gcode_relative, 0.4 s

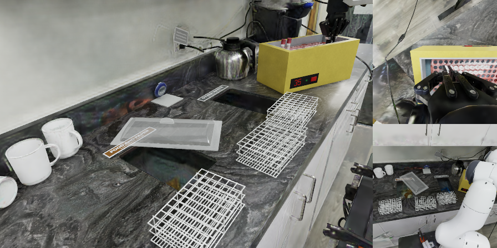R 497 -456 156, 0 0 -100, 37 93 0, 12. Camera 105 671 414, 66 -57 -49, -68 -73 -7

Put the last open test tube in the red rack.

G91 G1 X0.2 Y-0.3 Z-0.6 A0.1 B-0.2 C0.0 S31.7
